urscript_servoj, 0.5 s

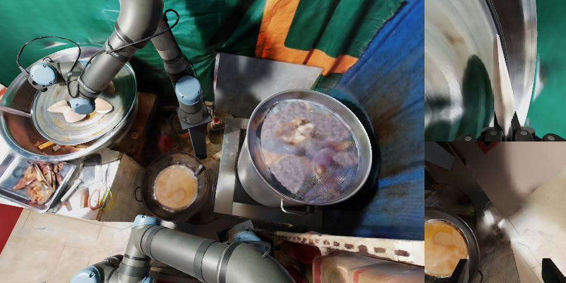R joints 240 -88 127 -130 -92 -146, -428 -242 832, 1 0 -100, -90 -43 -1, 76. L joints 91 -101 -117 -38 43 -24, -543 657 951, -22 72 -66, -24 61 75, 10. Camera -84 -218 1749, 12 34 -93, 94 -33 0
servoj([4.1915, -1.5300, 2.2209, -2.2699, -1.6000, -2.5452]) # right
rq_move(33) # right
servoj([1.5918, -1.7598, -2.0374, -0.6554, 0.7588, -0.4265]) # left
rq_move(225) # left

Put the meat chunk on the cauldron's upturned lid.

servoj([1.5682, -1.7650, -2.0506, -0.6378, 0.7571, -0.4234]) # left
rq_move(254) # left
